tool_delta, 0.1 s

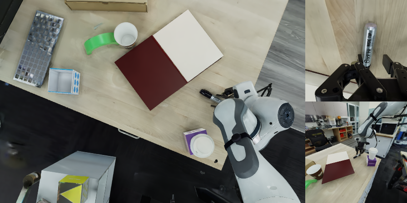R 260 995 37, -29 94 15, -46 0 -89, 44. Camera 1026, 0 100 4, 100 0 0

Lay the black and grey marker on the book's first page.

R498493516500499499499
